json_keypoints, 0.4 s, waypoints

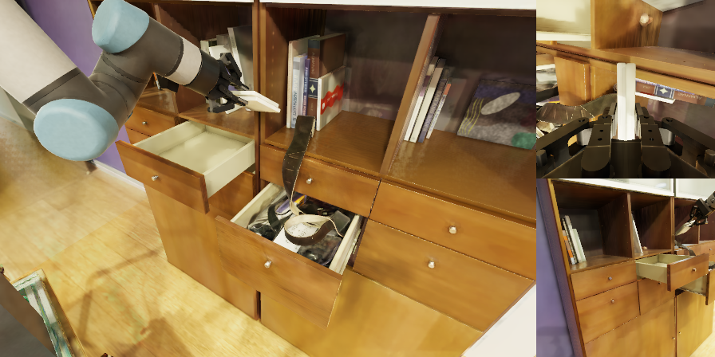R 618 -132 516, 84 0 -54, 53 18 83, 18. Camera 205 -594 708, 61 55 -57, 68 -73 1
{"arm": {"points": [516.7, -131.9, 580.7, 607.5, -135.2, 500.0, 627.9, -128.2, 531.8]}}

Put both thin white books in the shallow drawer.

{"arm": {"points": [497.7, 19.7, 474.1, 584.0, 33.1, 391.1, 596.5, 35.6, 406.9]}}
